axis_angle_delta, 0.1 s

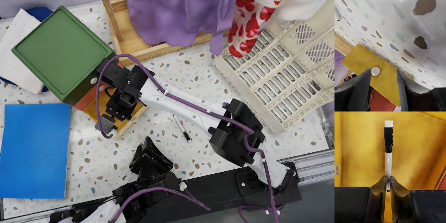R 339 113 40, -9 47 -88, 63 71 31, 8. L 183 61 43, 62 -25 -75, -43 69 -59, 43. Camera 147 -4 758, 18 -3 -98, -21 -98 0

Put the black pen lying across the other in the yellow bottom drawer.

right position: 0.2 -0.1 -1.0; rotation: -0.67 0.07 -0.74 1.3; gripper: 0.0
left position: 0.0 0.0 0.0; rotation: 0.59 0.01 -0.81 0.1; gripper: 4.3
